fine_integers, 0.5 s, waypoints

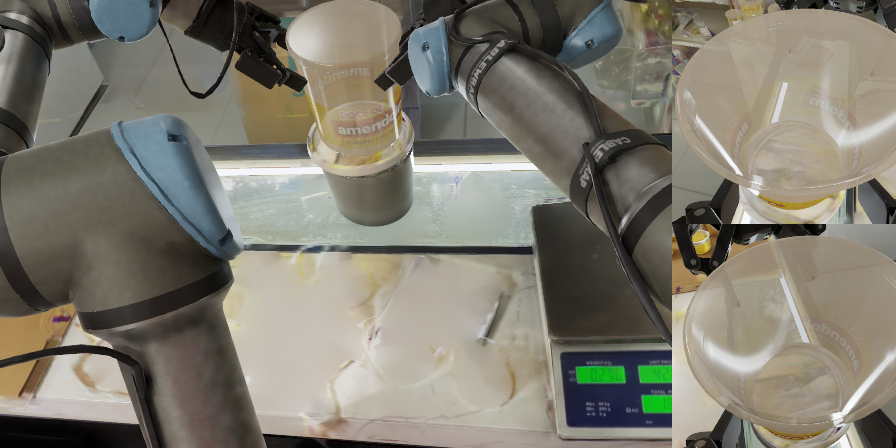R 779 178 285, 14 69 -71, 98 -20 0, 88. L 785 307 283, 18 -68 -71, -97 -25 -1, 87. Camera -18 10 841, 65 25 -72, 18 -97 -16
77895,17798,28521,-19513,-15982,-8067,8760,78452,30688,28279,20090,-15551,8378,8741

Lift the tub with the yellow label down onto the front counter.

74363,17947,28938,-19442,-16003,-8125,8760,75057,30451,28415,20065,-15553,8360,8713
